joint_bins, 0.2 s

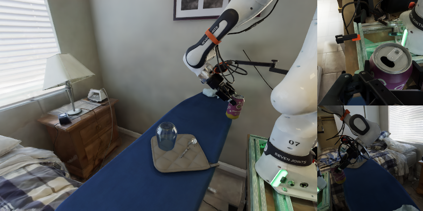R joints -40 0 10 -137 -17 85 -10, 185 -196 125, -80 12 -59, 18 98 -4, 63. Camera 206 586 435, 42 -80 -43, -89 -45 -2

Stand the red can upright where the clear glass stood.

134 127 134 128 137 127 136 68
